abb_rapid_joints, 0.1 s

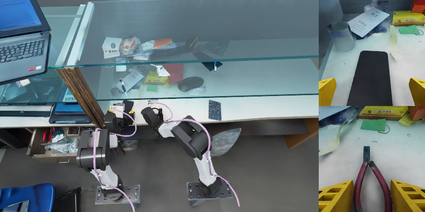R joints 41 117 60 22 31 21, 436 38 30, 87 5 -50, 6 -100 -1, 46. L joints 3 100 29 50 11 4, 423 209 54, 92 -14 -36, -15 -99 0, 93. Camera -132 -1 956, 54 0 -84, -4 -100 -3
T_ROB_R: MoveAbsJ [40.6,117.2,60.1,21.7,31.3,21.0], vmax, fine, tool0;
T_ROB_R: g_MoveTo 45.6;
T_ROB_L: MoveAbsJ [3.1,100.1,28.9,49.6,10.8,4.5], vmax, fine, tool0;
T_ROB_L: g_MoveTo 93.0;

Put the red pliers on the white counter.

T_ROB_R: MoveAbsJ [40.4,118.4,62.5,20.8,31.2,21.4], vmax, fine, tool0;
T_ROB_R: g_MoveTo 39.6;
T_ROB_L: MoveAbsJ [3.1,100.1,28.5,48.3,10.3,4.4], vmax, fine, tool0;
